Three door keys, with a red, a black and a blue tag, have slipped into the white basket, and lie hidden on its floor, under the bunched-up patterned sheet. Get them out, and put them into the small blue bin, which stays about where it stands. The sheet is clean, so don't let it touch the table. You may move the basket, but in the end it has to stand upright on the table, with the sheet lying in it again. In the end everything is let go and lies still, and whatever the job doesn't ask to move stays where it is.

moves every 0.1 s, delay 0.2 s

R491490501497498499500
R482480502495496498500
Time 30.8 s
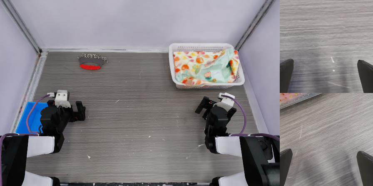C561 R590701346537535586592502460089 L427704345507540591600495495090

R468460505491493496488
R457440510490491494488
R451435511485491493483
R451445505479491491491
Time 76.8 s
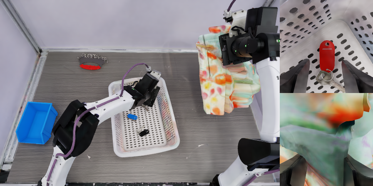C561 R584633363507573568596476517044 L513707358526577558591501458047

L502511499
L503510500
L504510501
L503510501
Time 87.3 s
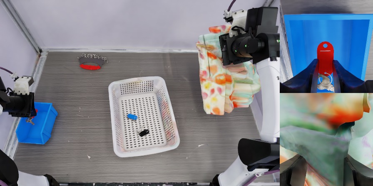C561 R584633363507573568596476516044 L390690329504590544600499494021

L499537508503500501500
L499535508
L499525506
L500517506
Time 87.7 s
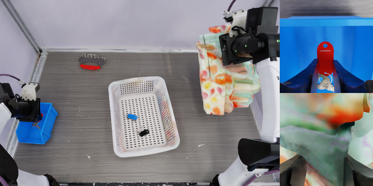C561 R584633363507573568596476516044 L391700329503589545600500494021

L501511504
L502511502
L503511500500500499514
L503512499499500499510
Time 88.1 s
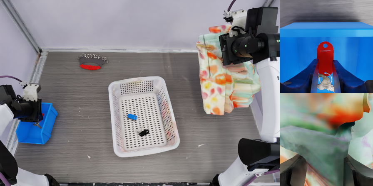C561 R584633363507573568596476516044 L390703330502588547600501494021

L504511498499500499508
L503507499
L502503500
hold
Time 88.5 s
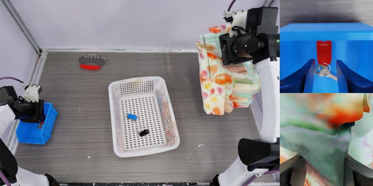C561 R584633363507573568596476516044 L390705330503589546600501493032

hold
hold
hold
hold
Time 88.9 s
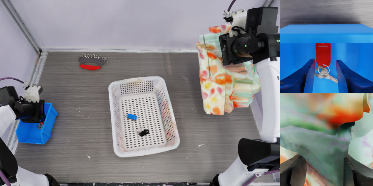C561 R584633363507573568596476516044 L390706330502588547600501494032

L500486499
L500472499
L501446499499505500500
L500421502500510501500
L513413501500523503500
L529420495498534503500
L559450487494543503505
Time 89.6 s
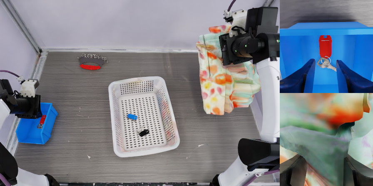C561 R584633363507573568596476516044 L389693333503588547600502491032

L579472483491547502505
L591487483492548503507
L591489486494547503500
L587488491497544503506
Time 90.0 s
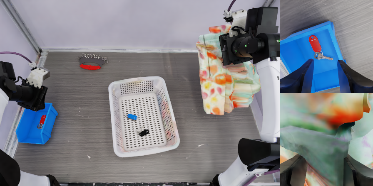C561 R584633363507573568596476516044 L405678334515590540589505455036

L584487494498543504500
L582487497499542504505
L581491498498541505500
L579497497496541506505
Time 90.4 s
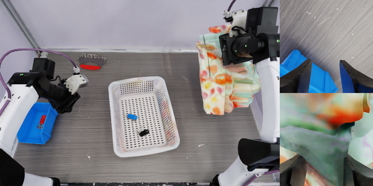C561 R584633363507573568596476516044 L434677332528592526559504419041

L578498497496541506500
L577496497496541506505
L576495497497541506500
L570504496497541507505
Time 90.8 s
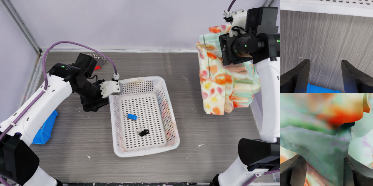C561 R584633363507573568596476516044 L463676333533594510520504402046

L564514494496541507500
L545534494496529506500
L531548496496518505500
L512555496497508503500
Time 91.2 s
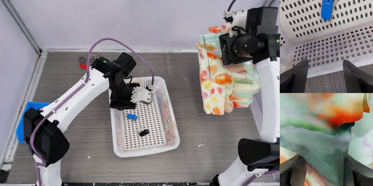C561 R584633363507573568596476516044 L489679335531595497480504402050

L506557502500504501500
L502551505502503500500
L503544508503502499500
L504526509504502498500
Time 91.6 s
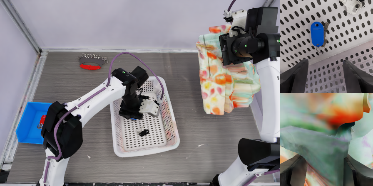C561 R584633363507573568596476516044 L494697331525596488471496405050

L503512508503502498500
L502502506502502498500
L500499504
L498499501
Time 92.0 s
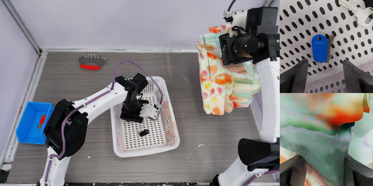C561 R584633363507573568596476516044 L495706333526596491471498404050

L497499500
L497499500
L498499499
hold
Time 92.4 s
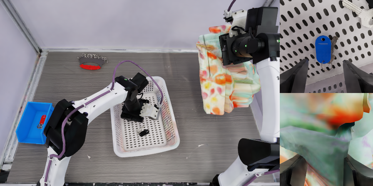C561 R584633363507573568596476516044 L495706334527596491470500405050

hold
L500506500
L500512499
L500516499
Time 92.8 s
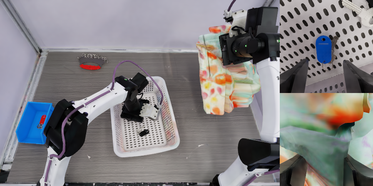C561 R584633363507573568596476516044 L495706334527596491468500405050

L499518499
L500516500
L501513501
L501509501
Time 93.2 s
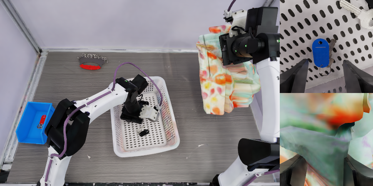C561 R584633363507573568596476516044 L495709333526596490468499405050

L500507500
L500505500
L500505500
L500504500
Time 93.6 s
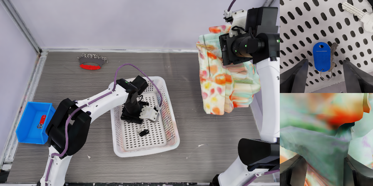C561 R584633363507573568596476516044 L495710333526596491468499405050

L500504500
L500504499
L499503499
L499502499
hold
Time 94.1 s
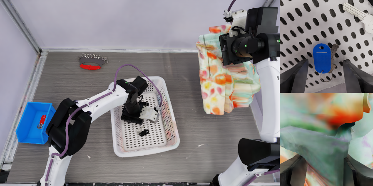C561 R584633363507573568596476516044 L495711333526596491468500405050

L499502499
L499502499500500500494
L500502499500500500494
L499502499500500500488
L499502499500500501488
L499502499500500501488
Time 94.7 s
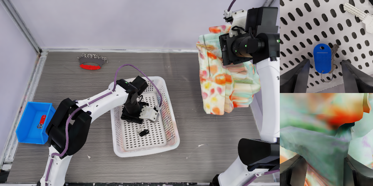C561 R584633363507573568596476516044 L495711334526596491468500405046

L499502499500500501488
L499502499500500501488
L499502500500500501488
L499502500500500501488
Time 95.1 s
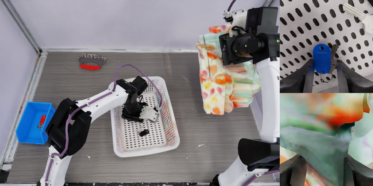C561 R584633363507573568596476516044 L495711333527596491468500405030

L499502500500500501488
L499502500500500501488
L499502500500500501494
L499502500500500501494
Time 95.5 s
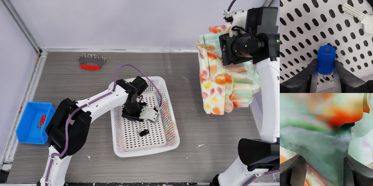C561 R584633363507573568596476516044 L495711333527596490468499405022

L499501500500500501494
L499502500500500501504
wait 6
L498487500501500500500
L497472500502500499500
L496446500504500498500
L495420502507500496500
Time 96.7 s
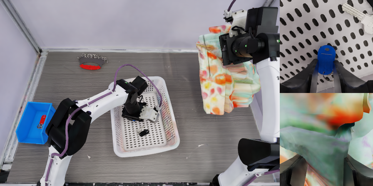C561 R584633363507573568596476516044 L495711333527596490468499405022

L493394503509500493500
L491378505512500490500
L476384501512497491500
L462399494509495492500
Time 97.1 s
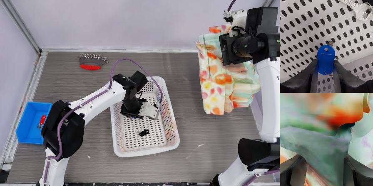C561 R584633363507573568596476516044 L494698334528596493468502405022

L447425487504482494500
L441440487501471495500
L432457486500461494500
L426470485499456494500
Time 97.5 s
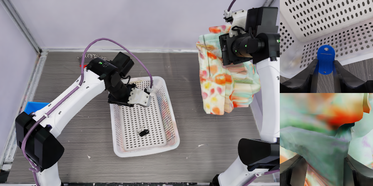C561 R584633363507573568596476516044 L484673335534594504478512403022

L419480486500453494500
L419481491503451493500
L420482495505451493500
L421483496505452493500
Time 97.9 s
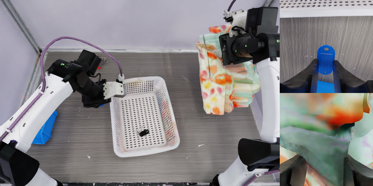C561 R584633363507573568596476516044 L459668330532594513519507402022

L421484497505453494500
L421486496505453494500
L421487495504454495500
L421487494505454495500
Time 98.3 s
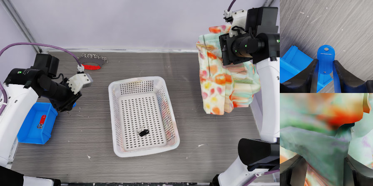C561 R584633363507573568596476516044 L433668328525593527564505423022

L424490495505455496500
L428495495505455496500
L441509497504462497500
L451523500503469498500
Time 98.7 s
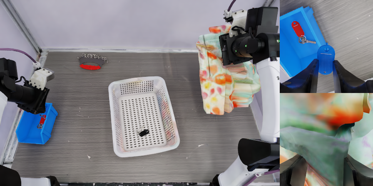C561 R584633363507573568596476516044 L407669325514592536592501462022

L468541503503481499500
L478550506505489501500
L487550510507495503500
L489547514509497504500
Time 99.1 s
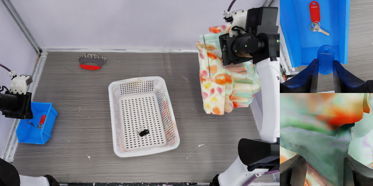C561 R584633363507573568596476516044 L393680321507593535599496490022

L489538519510498505500
L488533519510498505500
L488524519510498505500
L489518518509498505500
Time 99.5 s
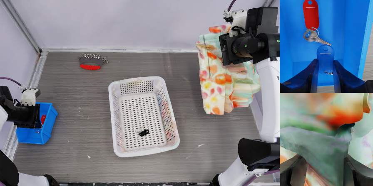C561 R584633363507573568596476516044 L393699319507594534600495492021

L490505517509498504500
L490496516508498504500
L491490514507498503500
L493489512506498503500
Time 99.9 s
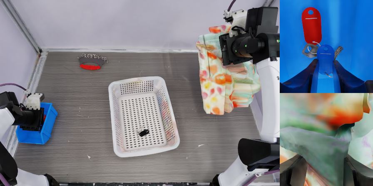C561 R584633363507573568596476516044 L392708320506593536600497492021

L494490509505498502514
L495490509505498502511
L495490508504498502509
L496491507504498502500
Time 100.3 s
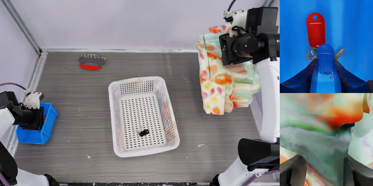C561 R584633363507573568596476516044 L391708322505592538600498492027

L497491505503499501500
L497491505503500501500
L497492504
L498494503
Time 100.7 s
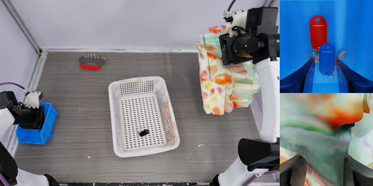C561 R584633363507573568596476516044 L391707322504592540600499493032

L500498501
hold
hold
hold
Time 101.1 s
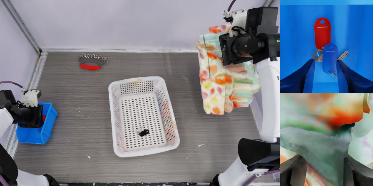C561 R584633363507573568596476516044 L390705324503591542600500494032

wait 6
L501487499
L501473499
L501447500499502501500
L501428501500504501500
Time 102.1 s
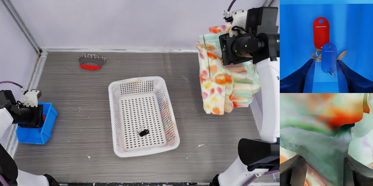C561 R584633363507573568596476516044 L390704323504591541600499494032

L520426496499512500500
L541435489496519499500
L570465481493523497500
L588486480492524497500
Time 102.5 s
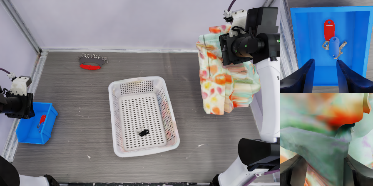C561 R584633363507573568596476516044 L389682327502589546599504490032

L594501481492522498500
L591507482493519498500
L586510484493515500500
L581510486494513501500
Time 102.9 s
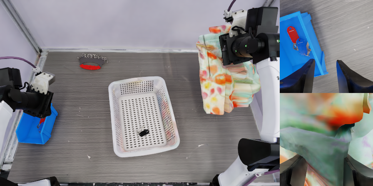C561 R584633363507573568596476516044 L416673325516589542592502461032

L580509488496512502500
L579508490497511502500
L578507494498510502504
L580507500499510502500
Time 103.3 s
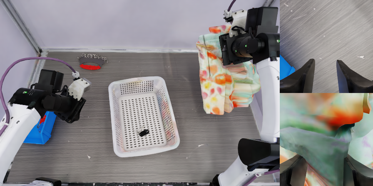C561 R584633363507573568596476516044 L444674320526591534580500440032

L582504505500510502500
L584502506502511501500
L585502505502512501500
L585503503502512501500
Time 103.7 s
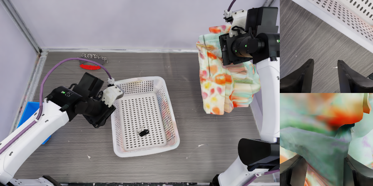C561 R584633363507573568596476516044 L470675317530592525567498426035

L582513503502513501500
L578524502501513501500
L561543502501508502500
L549556505502503501500
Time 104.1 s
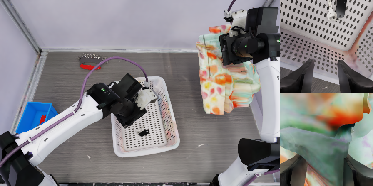C561 R584633363507573568596476516044 L497675316535592519552498415035

L531563506
L519566507503497500500
L510561507503496500500
L509554507503496499500
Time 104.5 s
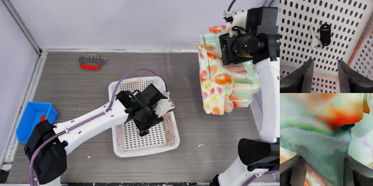C561 R584633363507573568596476516044 L510690315535592515545497411035

L509536506504497499500
L508521506504497499500
L507512505504497499500
L504510503503498500500
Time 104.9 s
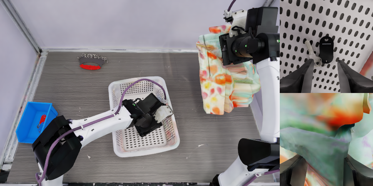C561 R584633363507573568596476516044 L511703316535592516546498411035

L502511501502498501500
L500511499501498502500
L500511498
L500509498
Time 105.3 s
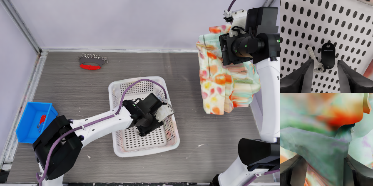C561 R584633363507573568596476516044 L512703318537591518546499411035

L499506500
L499502500
hold
hold
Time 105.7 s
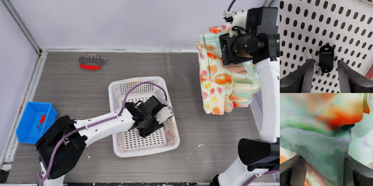C561 R584633363507573568596476516044 L512706317535592518547500412035

hold
L502504499
L504509497
L504511497
L503512497
L502509498
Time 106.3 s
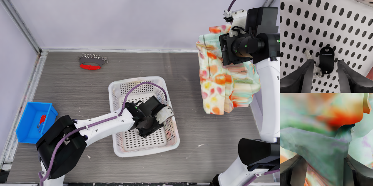C561 R584633363507573568596476516044 L513707317535592519548500412035

L502506500
L502506500
L501507500
L501507499
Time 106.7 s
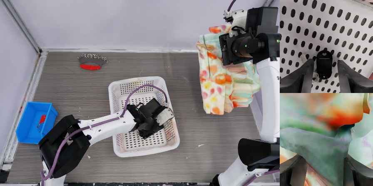C561 R584633363507573568596476516044 L513710316535592518548500412035

L501505499
L501502500
L501502499
L500502499
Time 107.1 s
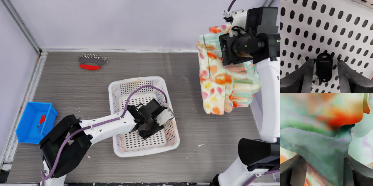C561 R584633363507573568596476516044 L513711316535592519548500412035

L500502499
L500502499
L500502499
L500502499
L500502499
L500502499
L500502499
L500502499
L500502500
hold
L500502500
hold
L500502500500500500494
L500502500500500500494
L499502500500500500494
L498502500500500501488
L498502500500500501494
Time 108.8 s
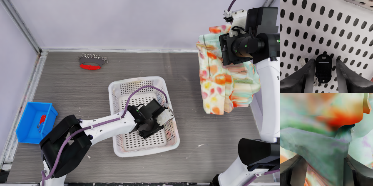C561 R584633363507573568596476516044 L514711316535592519548500412031

L498502500499500501488
L497502499499500501488
L497502499499500501494
L497502499499500501489
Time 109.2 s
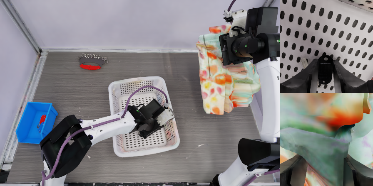C561 R584633363507573568596476516044 L514711316536591519548500412022

L497502499499500501494
L497502499499500501494
L497502499499500501494
L497502499499500501504
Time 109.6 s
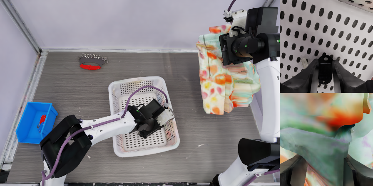C561 R584633363507573568596476516044 L514711316536591519548500412021

L497502500
L497502500
L497502500
L497502500
L497502500
L497502500
L495488500
L494475500
L491450500
L490425500
L484403505
L475390508504500496500
